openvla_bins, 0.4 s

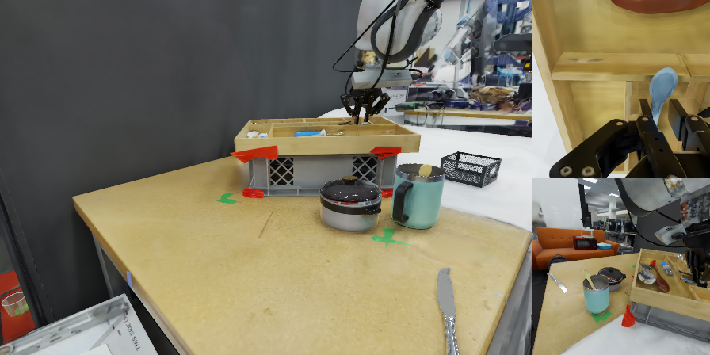R 282 -162 864, 6 78 63, -100 2 8, 23. Camera 304, -4 -94 -34

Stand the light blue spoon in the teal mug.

128 128 128 128 128 128 66
